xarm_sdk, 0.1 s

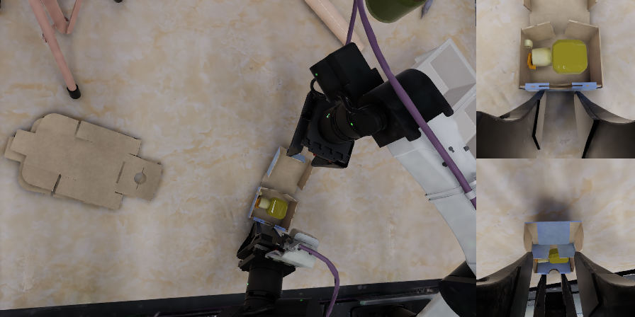R 346 -76 84, -3 -2 -100, -37 -93 3, 48. L 203 -17 23, 80 -32 -51, -37 -93 -1, 34. Camera 302 199 703, 5 -24 -97, -1 -97 24
right.set_servo_cartesian([346.2, -76.1, 83.7, 178.3, 1.4, -21.8])
right.set_gripper_position(445)
left.set_servo_cartesian([203.2, -17.4, 23.4, -178.4, -59.4, -23.3])
left.set_gripper_position(321)

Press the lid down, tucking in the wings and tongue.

right.set_servo_cartesian([348.2, -75.4, 73.3, 179.1, 0.8, -21.5])
right.set_gripper_position(448)
left.set_servo_cartesian([203.3, -17.5, 23.5, -178.5, -59.5, -23.2])
left.set_gripper_position(313)
